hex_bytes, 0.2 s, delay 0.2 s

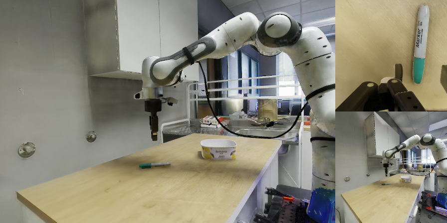R -66 165 852, 0 100 0, 16 0 -99, 46. Camera 295, 0 6 100, 100 4 0

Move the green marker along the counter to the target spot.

7F484E99E8007FF80A79F
